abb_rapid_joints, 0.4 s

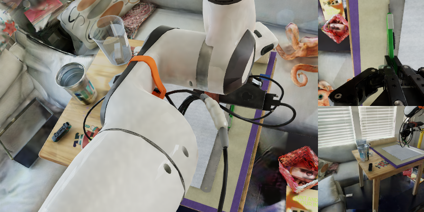R joints -19 4 2 -110 -1 119 -2, 575 -175 83, 9 -2 -100, 23 97 0, 8. Camera 151 -179 724, 51 26 -82, 13 -97 -22
MoveAbsJ [-19.2,3.9,2.5,-109.9,-1.2,119.4,-2.1], vmax, fine, tool0;
g_MoveTo 7.6;

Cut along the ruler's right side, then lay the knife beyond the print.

MoveAbsJ [-18.9,6.7,2.5,-106.4,-2.1,118.9,-1.3], vmax, fine, tool0;
g_MoveTo 0.2;
